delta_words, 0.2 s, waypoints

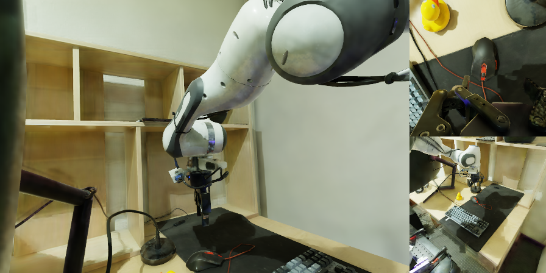R -20 241 669, -1 100 1, -21 -1 98, 87. Camera 377, 0 -6 100, 100 5 0

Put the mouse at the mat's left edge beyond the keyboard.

R right 3 near 12 tipnear 1 ccw 1 open 1
